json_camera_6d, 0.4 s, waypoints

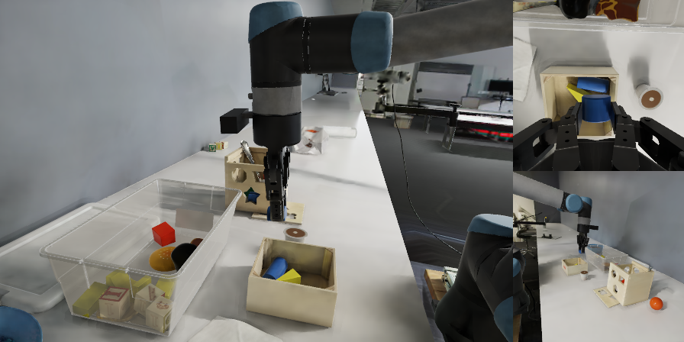R 37 57 563, 4 95 31, 17 -31 94, 33. Camera 361, 7 -95 -29
{"arm": {"position": [0.037, 0.057, 0.563], "rotation": [-0.985, -0.016, 0.174, 0.171, -0.310, 0.935], "gripper": 0.033}}

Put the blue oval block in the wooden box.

{"arm": {"position": [0.104, 0.112, 0.538], "rotation": [-0.979, 0.016, 0.205, 0.190, -0.302, 0.934], "gripper": 0.000}}
